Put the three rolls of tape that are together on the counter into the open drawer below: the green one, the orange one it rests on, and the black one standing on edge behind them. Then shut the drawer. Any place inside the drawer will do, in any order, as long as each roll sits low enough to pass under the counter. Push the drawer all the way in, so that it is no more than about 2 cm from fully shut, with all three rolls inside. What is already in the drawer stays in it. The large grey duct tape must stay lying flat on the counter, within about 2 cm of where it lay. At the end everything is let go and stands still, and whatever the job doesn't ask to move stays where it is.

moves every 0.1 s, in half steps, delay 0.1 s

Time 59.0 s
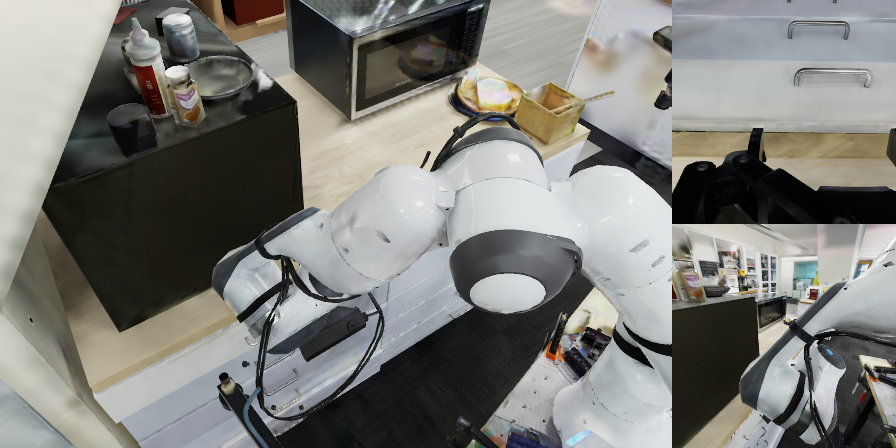C548 R480728395476589539416501446084e548596342

hold
hold
hold
hold
hold
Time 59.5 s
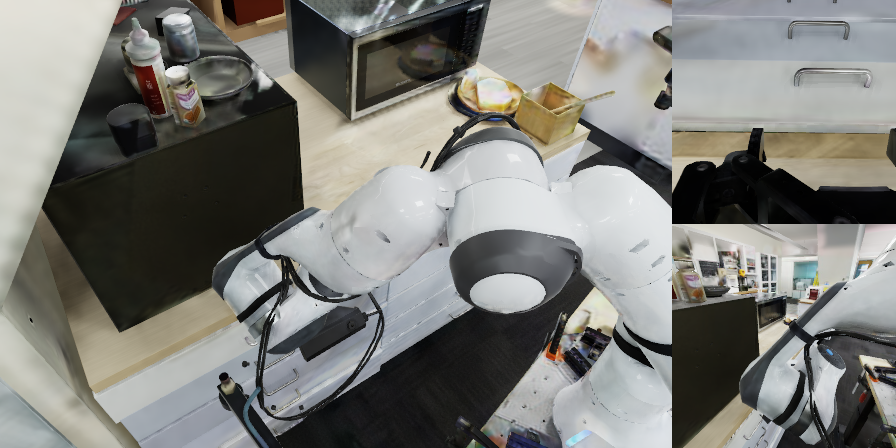C548 R480728395476589539416501446084e548596342

done
